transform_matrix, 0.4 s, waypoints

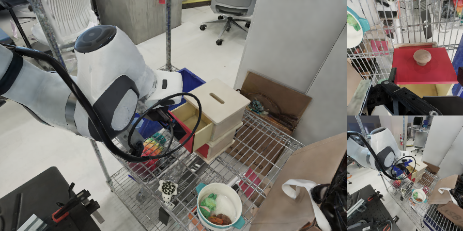R 622 79 215, 42 -3 -91, 6 100 0, 88. Camera 349 -229 699, 46 50 -73, 75 -67 2
matrix: -0.904 0.060 0.422 0.622 0.055 0.998 -0.025 0.079 -0.423 0.000 -0.906 0.215; gripper: 0.088

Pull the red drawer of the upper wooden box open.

matrix: -0.906 0.051 0.419 0.620 0.045 0.999 -0.024 0.080 -0.420 -0.003 -0.908 0.217; gripper: 0.089
